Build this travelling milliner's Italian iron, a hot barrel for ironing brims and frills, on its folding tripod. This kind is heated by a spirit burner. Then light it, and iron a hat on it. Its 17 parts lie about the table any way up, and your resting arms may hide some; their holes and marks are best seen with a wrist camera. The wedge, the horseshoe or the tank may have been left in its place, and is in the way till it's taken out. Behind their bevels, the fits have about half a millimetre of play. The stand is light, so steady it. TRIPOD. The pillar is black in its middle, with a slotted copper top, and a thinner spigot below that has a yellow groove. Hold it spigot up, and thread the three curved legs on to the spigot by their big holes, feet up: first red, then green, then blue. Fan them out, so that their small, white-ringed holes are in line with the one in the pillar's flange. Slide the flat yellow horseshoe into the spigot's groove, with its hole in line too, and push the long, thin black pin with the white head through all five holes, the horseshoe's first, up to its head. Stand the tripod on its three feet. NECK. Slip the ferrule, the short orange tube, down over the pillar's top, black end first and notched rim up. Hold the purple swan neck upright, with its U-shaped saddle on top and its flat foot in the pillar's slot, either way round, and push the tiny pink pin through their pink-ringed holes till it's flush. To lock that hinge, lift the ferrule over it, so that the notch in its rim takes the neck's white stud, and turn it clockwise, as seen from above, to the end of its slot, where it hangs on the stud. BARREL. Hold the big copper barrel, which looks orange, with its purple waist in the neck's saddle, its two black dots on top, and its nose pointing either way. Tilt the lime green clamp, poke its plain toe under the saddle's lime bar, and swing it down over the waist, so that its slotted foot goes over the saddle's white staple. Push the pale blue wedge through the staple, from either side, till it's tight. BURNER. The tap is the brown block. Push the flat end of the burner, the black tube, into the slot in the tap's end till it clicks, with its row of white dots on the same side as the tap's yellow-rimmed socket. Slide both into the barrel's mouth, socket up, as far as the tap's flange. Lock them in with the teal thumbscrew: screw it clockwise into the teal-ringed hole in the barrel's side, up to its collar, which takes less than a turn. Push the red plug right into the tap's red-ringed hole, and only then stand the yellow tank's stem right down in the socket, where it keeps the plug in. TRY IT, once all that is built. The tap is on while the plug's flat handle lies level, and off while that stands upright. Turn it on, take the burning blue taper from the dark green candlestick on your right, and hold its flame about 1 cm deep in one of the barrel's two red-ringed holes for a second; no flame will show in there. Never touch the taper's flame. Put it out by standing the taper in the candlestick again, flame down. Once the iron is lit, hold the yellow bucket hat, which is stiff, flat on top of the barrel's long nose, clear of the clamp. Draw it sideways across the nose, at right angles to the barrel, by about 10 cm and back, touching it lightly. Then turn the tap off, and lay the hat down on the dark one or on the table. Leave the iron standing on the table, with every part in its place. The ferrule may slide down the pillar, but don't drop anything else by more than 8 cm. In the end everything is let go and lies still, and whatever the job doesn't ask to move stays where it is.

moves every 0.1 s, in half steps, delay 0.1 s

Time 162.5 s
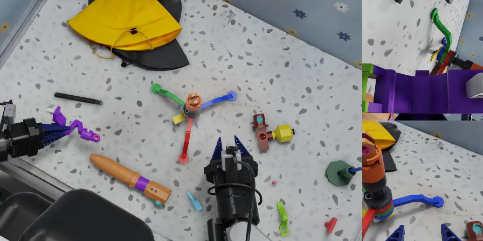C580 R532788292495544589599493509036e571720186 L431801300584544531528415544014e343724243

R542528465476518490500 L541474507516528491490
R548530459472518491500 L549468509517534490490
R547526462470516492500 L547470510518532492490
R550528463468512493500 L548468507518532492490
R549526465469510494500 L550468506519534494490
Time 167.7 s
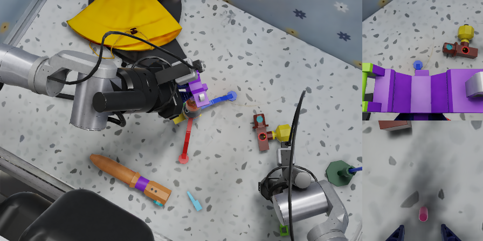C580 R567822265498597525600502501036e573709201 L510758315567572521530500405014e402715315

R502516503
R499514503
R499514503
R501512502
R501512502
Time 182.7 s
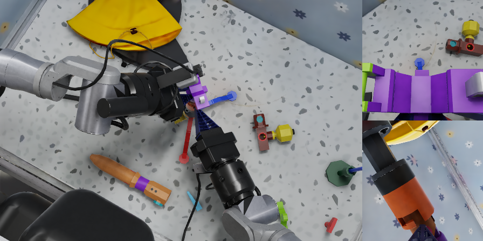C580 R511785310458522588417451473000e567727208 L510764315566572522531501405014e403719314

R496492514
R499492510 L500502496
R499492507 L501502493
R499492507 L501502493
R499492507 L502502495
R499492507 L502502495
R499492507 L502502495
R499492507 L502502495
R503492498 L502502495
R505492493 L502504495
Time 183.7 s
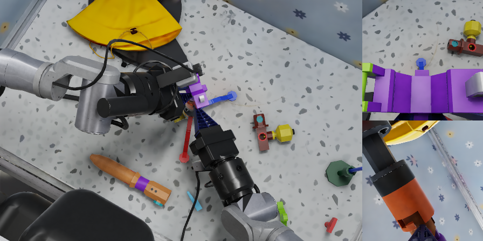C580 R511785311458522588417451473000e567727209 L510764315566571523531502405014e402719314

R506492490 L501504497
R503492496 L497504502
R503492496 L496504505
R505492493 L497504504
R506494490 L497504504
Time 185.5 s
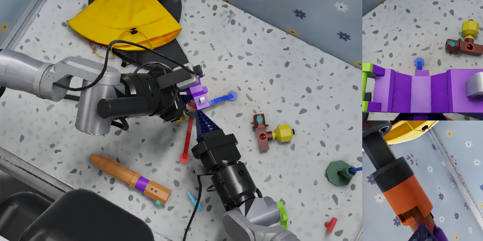C580 R511784309458522588417451473000e568726207 L510764315566571522530501405014e403719314

R497494515
R496492518
R496490518
R496490518
R500500500500500500500 L500502496
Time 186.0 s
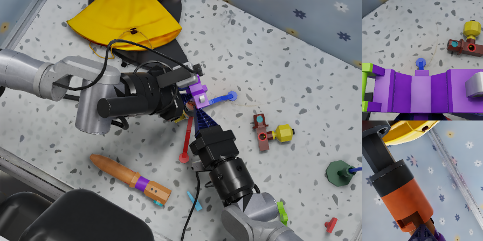C580 R510785312458522588417451473000e567727209 L510764316566571523531502405014e402719314

R500500500 L502502492
L502500492
R500498504 L502500495
R500498504 L502500495
R505496497 L502500495
R507494492 L502500495
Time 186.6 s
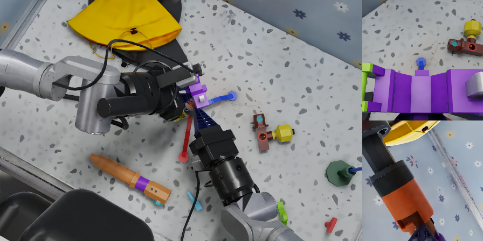C580 R510785311458522588417451473000e567727209 L510764316566572523531501405014e402719314

R508492489 L502500495
R508492491
R508492491503502501500
R508492491
R508494493
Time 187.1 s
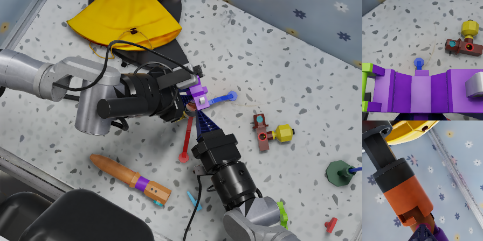C580 R512784309458522588418450473000e568726207 L510764315566571522530501405014e402719314

R505494497
R504496500
R503496501
R503496501
R503496501
R504496503
R504498503
R501498502
hold
R499498507
R497498511
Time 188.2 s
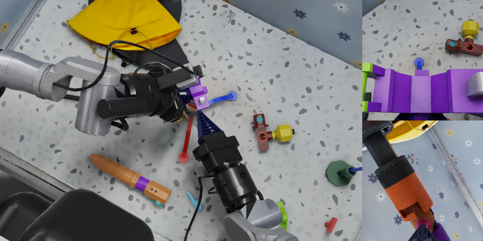C580 R512784308458521588417450473000e568725206 L510764315566571522531501405014e403719314

R496498514
R497496515
R496496518
R496494518
R496492518
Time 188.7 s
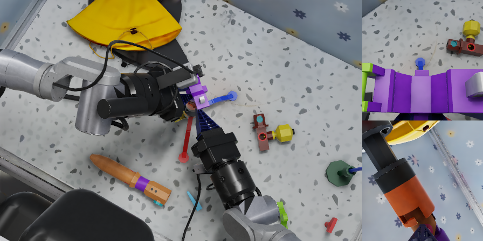C580 R512784310459522588417450474000e568726208 L510764315566571523531502405014e402719314

R495492519
R495490519
R495490519 L502500495
R497490515 L502500492
R500500500500500500500 L503500489
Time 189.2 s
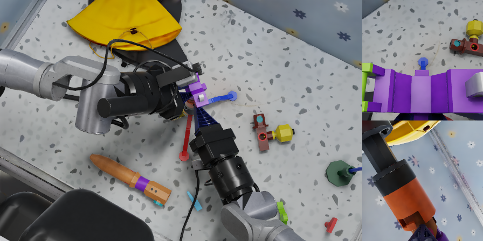C580 R511785313459522588417450474000e567727209 L510765316566572524532502405014e402719314

R500500500 L505500488
L505500488
L503500489
L503500489
R503496496 L503500489
R504494491 L503502489
R505494488503500501500 L501502490
R503496494 L502504495
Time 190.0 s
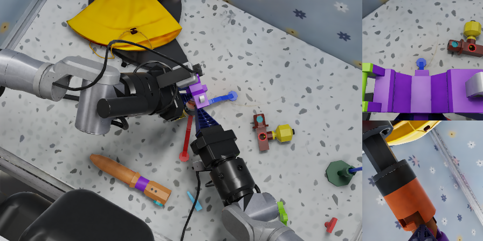C580 R511785311459522588417450474000e567727209 L510764315567571523531502405014e402719314

R503494494
R505492493
R504492491503498501500 L497502502
R503492494 L497502502
R503496498
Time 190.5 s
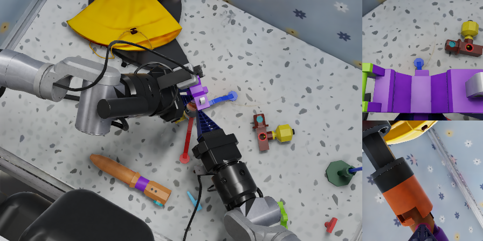C580 R512784309458521588418450473000e568726207 L511764315567571522530501405014e402719314

R503496501
R503496501
R501496502
R501496502
R501496502
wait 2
R499498507
R497498511
R496498514
R495498516 L503500496
R495498516 L503500494
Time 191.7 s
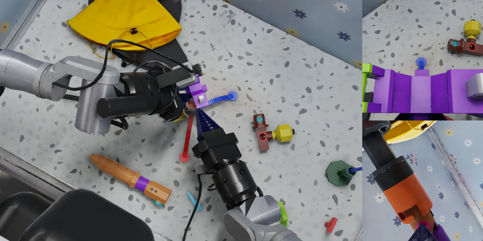C580 R512784310458521588418450473000e568726208 L510765316566571523531502405014e402719314

R495496516 L502500492
R496494518 L502500492
R496494518 L504500491
R495492519 L504500491
R496492521 L505500488
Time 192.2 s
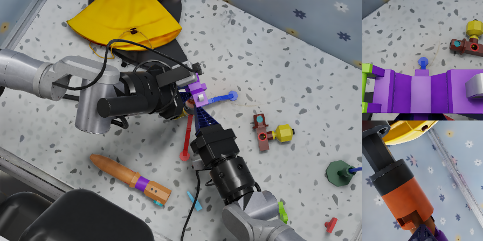C580 R511785312458522588418450473000e567727210 L510765317566571524532502405014e402719314

R500500500500500500500 L504500486
R500500500 L505500484
L506500485
L504500486
L504500486
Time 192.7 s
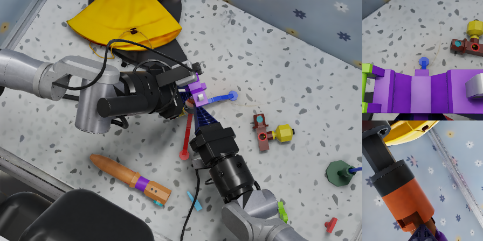C580 R510785313458522588418450473000e567727210 L510765317566571524532502405014e402719314

L506500485
R503496496 L506502485
R506496490 L506502485
R508496489 L505502488
R503496494 L501504493
R503496494503500501500 L500504496
R504496491 L500504496
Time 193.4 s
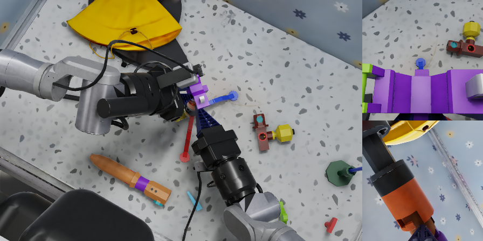C580 R512784311458522588418450473000e567726209 L511764315567571522531501405014e402719314

R506496490 L498504497
R506496490 L498504497
R504496495 L499504498
R502498499 L499504498
L499504498
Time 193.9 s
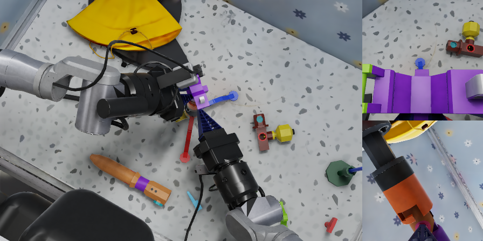C580 R513784309457521588418450472000e568725207 L511764315567571522530501405014e402719314

L499504498
L499504498
L499504498
L499504498
L499504498
R498500505 L499504498
R497500511 L499504498
R496498514 L498504497
R494498515 L500502496
R494498517 L501502493
R495496519 L503502489
R495494519 L503502489
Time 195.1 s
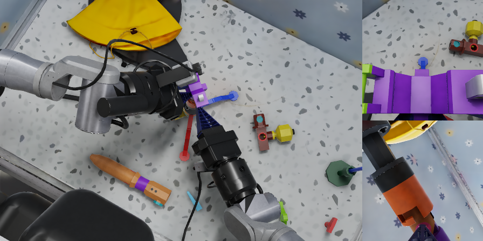C580 R512784311458521588418449473000e567726209 L510765316566571523531502405014e402719314

R495494519 L503502489
R496492521 L502502487
R500500500500500500500 L504502486
R500500500 L503502485
L504502486
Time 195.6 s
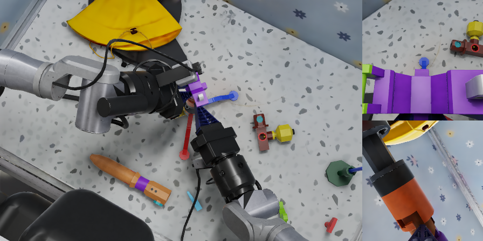C580 R511785313458522588418449473000e567727210 L510765317566571524531502405014e402719314

R497500504 L502502487
L504502486
L504502486
R503500489 L504502486
R507502480 L504502486
R507502475 L501502490
R503504485
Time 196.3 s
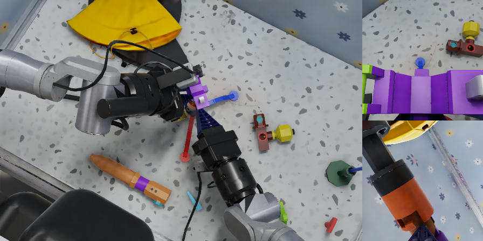C580 R512784311458521588418450473000e567727208 L511765315567571522530501405014e402719314

R504502486504502503500
R504502486509504504500
R505502488510504506500
R504502491507504505500
R506498494517508506500
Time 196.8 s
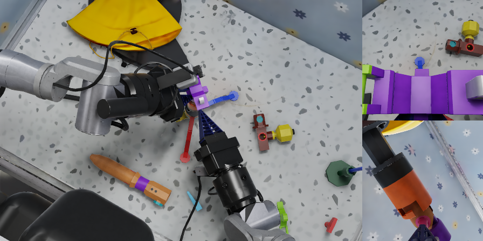C580 R514783308460513591419449471000e567729206 L510765315567571522530501405014e402719314

R503498496526512510500
R493518492511506508500
R493522495
R493516495
R490516494
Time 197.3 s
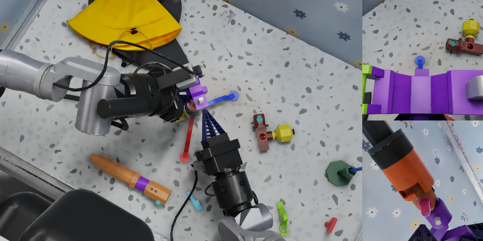C580 R516780308466497594420449469000e563736206 L510765315566571522530501405014e402719314

R490516494
R491512496
R494508497
R496504497
hold
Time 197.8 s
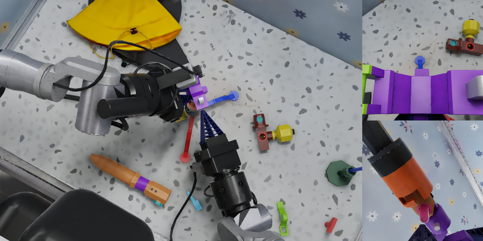C580 R515782308465499594420449469000e563737206 L510765315566571522531501405014e402719314

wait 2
R497502502503504501500 L501498502
R492504502503508501500 L501496502
R492502502 L501496502
L501496502
R499496503 L501496502
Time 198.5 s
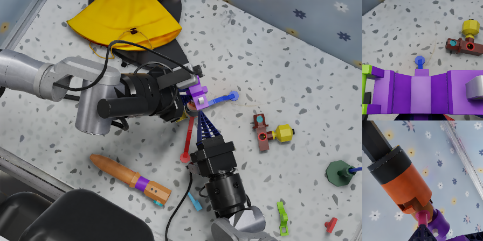C580 R514783307468499595419449472000e561739206 L510765315566572522530501405014e402719314

R499496503 L501496502
R501496502 L501496502
L501496502
L501496502
L503496501
L503496501
L503496501
L503496501
L502492499
L500490500
L503490501
L503492501
L503492501
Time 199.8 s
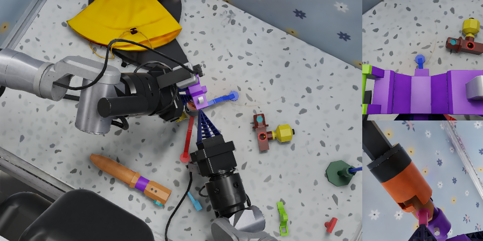C580 R514782308468498595419449472000e561739206 L510765315566572522531501405014e403719314

L503492501
L503492501
L503494501
L503496501
L503496501
L503496501
L503496501
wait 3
L501502502
L501506502
L500506500
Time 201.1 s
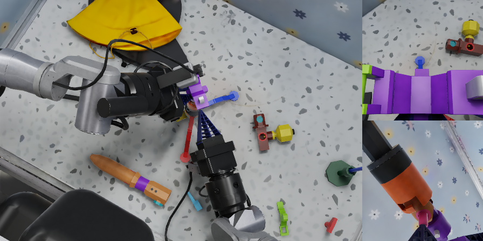C580 R514782308468498595419449472000e561739206 L510764315567571522530501405014e403719314

L498506501
L498506501
L498506501
L498506501
L497504499
L497504499
hold
R498502505
R496500509
R493500513
R493500513
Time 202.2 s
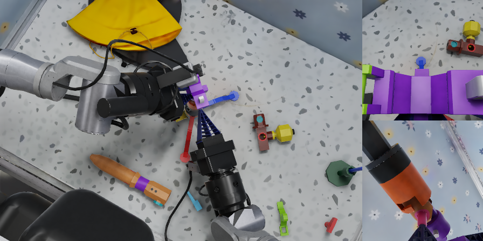C580 R514782309468498595419448472000e561739206 L510764316566571523531502405014e402719314

R500500500 L500502496
R500500500 L501502493
L501502493
L502502495
L502502495
L503502496
L503504496
L501504497
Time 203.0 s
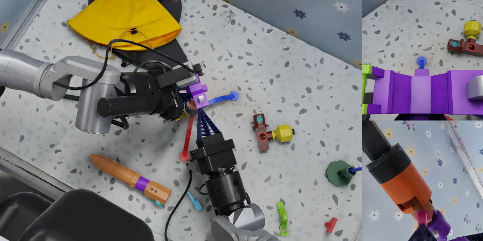C580 R513782309468498595419449472000e561739207 L510765316566571523531501405014e402719314

L501504497
hold
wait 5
R497500504
R496500509
R497500511
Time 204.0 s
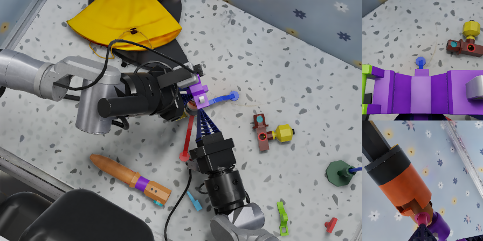C580 R513782310468498595419448472000e561739207 L511765315567571522531501405014e403719314

R496500509
R498500508
R497500511
R497500511497500499500
R497500511
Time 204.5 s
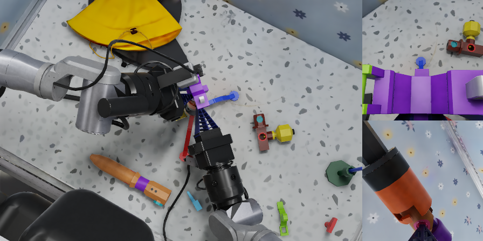C580 R512783312468498595419448472000e560740209 L511765316566571523531501405014e403719314

R497500511 L498502497
R500500500 L500502496
R500500500 L499502494
L501502493
L501502493
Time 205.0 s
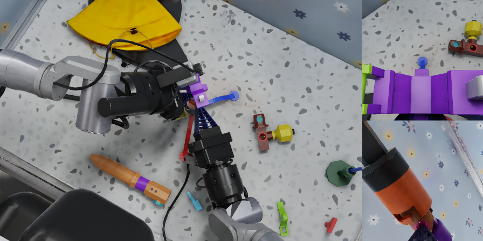C580 R512783313468499595419448472000e560739209 L510765316566571523531502405014e402719314

L499502494
R505494472497500506500 L499502494
R509488442493500513500 L501502493
R509492442493500513500
R496488452489500522540
R489478456485500531540
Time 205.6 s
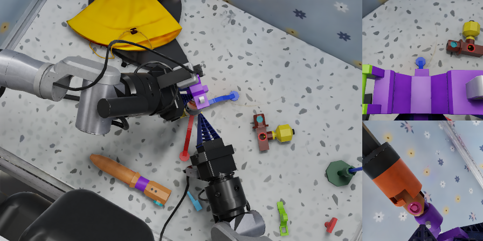C580 R513780304468500595424440475005e564736203 L511765315567571522530501405014e402719314

R483474454483498535540
R484474456485498534529
R485478458485500534516
R487482461483500535506
R488484466483498535500
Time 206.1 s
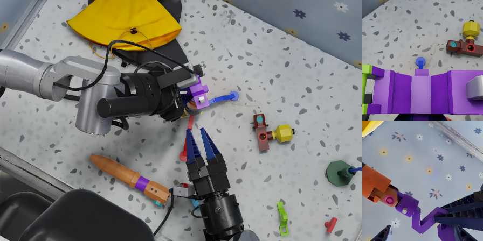C580 R510773294467503594447416484060e568730195 L511765315567571522530501405014e402719314

R490486469485500534500
R493490472485500534500
R494492473485500534500
R494494478484500532500
R495496480484498532500
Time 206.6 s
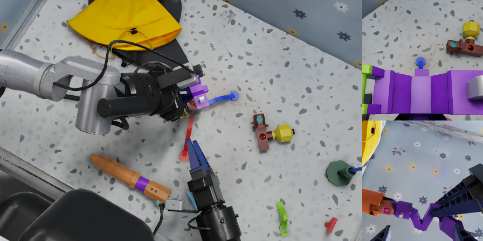C580 R507769288465505593477403497060e570725191 L511765315567571522530501405014e402719314

R497498483485498534500e503490477
R499500487485500534500e502492478
R501502490484500532500
R500502491484500532500
R502504495486500533500
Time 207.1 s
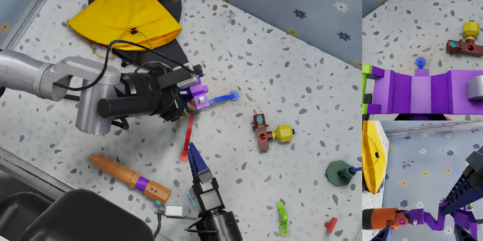C580 R507769284461507592510401511060e570722187 L511765315567571522530501405014e402719314

R502506495486500533500
R506510499485500531500
R504512500484498532500
R506514503484498532500
R509514504485500531500
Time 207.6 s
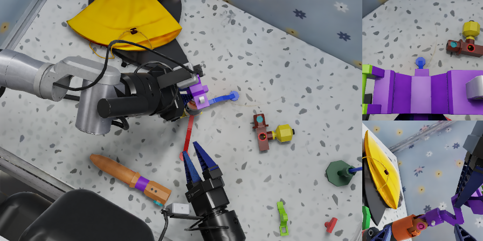C580 R507771284458507591541412525060e571721188 L511765315567571522530501405014e402719314

R508518507485500531500
R508520509485500531500
R510522513485500531500
R510524513485498531500
R512526516485498531500
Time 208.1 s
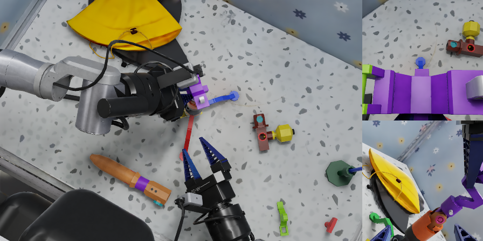C580 R509775287456505590565434536060e571722191 L511765315567571522530501405014e402719314

R515530519485500531500e495516512
R515532523485500531500e494520515
R517536527485500531500
R520538532485500531500
R521540534485500531500
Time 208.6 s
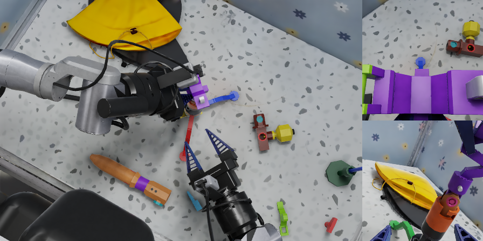C580 R512783293454503588582464544060e569726197 L511765315567571522530501405014e402719314

R520538532488500527500
R518534529489500522500
R515528523491498517500
R510516510496500509500e493516499
R509514508497500506500e493518495
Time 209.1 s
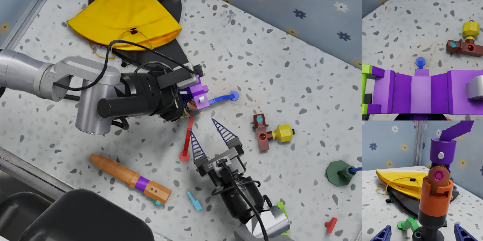C580 R515791301452502588587488548060e566731205 L511765315567571522530501405014e402719314

R509518508494500510500
R509514511496500509500
R507512508498500508500
R506512506497500506500
R506512506497500506500
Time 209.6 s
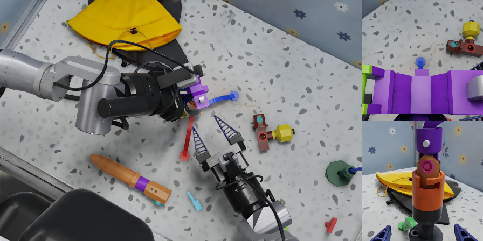C580 R517794304452501588588498548060e564734207 L511765315567571522530501405014e402719314

R506510506497500506500
R506510506496500505500
R504504503e497508495
Re499508489
R505504497
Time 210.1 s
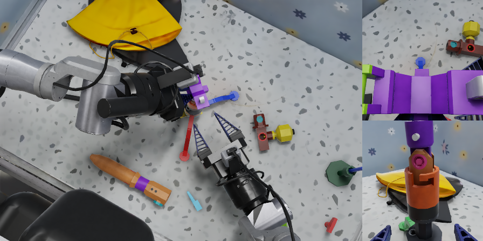C580 R518795306452501588588502548060e563736208 L511765315567571522530501405014e402719314

R503502496
R503502496
R501502497
R501502497
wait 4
R488500520502506499500 L499502503
R478500538502510499500 L499502503497500502490
R470496540504508503500 L499500503496502505490
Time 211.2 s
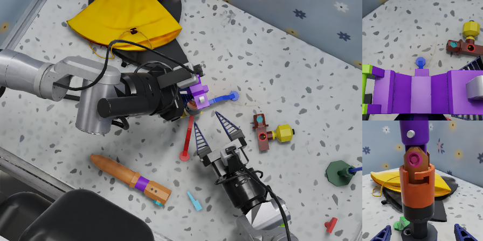C580 R517796308455501589589501545060e562737207 L511765315567571522530501405014e403719314

R485498522
R489500518 L499500503
R491500521
R488496523 L501500502
R493498520 L501500502
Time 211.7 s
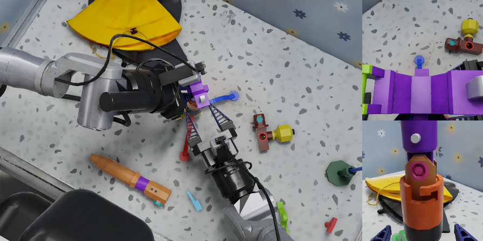C580 R513796314457500590590501543060e559741210 L511765316566573520529500404014e403718314

R493498516 L499500503498500501490
R494498515
R494498515 L499500503
R494498515 L499500503499500503490
R493498513
